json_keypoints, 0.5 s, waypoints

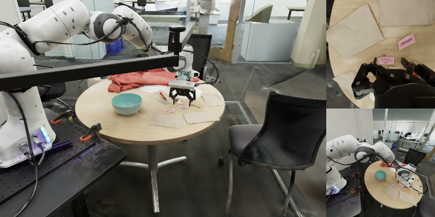R 704 -236 19, -3 -1 -100, -33 95 0, 87. Camera -281 -802 632, 71 51 -49, 58 -82 0
{"arm": {"points": [707.5, -234.3, 139.3, 721.8, -286.3, 19.4, 686.8, -185.0, 19.3]}}

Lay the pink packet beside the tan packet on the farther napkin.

{"arm": {"points": [716.3, -238.8, 118.8, 734.6, -289.3, -1.2, 698.2, -188.3, -1.2]}}
